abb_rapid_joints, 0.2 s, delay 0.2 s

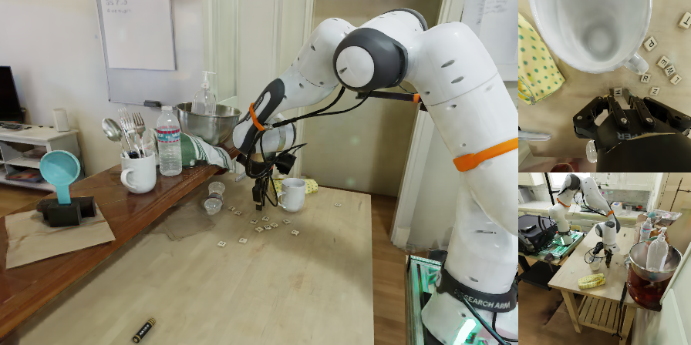R joints 7 36 -32 -110 28 138 -51, 567 -250 18, 0 0 -100, -14 99 0, 31. Camera 209 639 517, 36 -86 -37, -92 -40 4
MoveAbsJ [6.7,35.5,-32.0,-110.0,28.1,138.3,-50.8], vmax, fine, tool0;
g_MoveTo 31.1;

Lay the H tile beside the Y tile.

MoveAbsJ [6.5,36.2,-31.8,-109.8,28.4,138.6,-51.2], vmax, fine, tool0;
g_MoveTo 30.8;
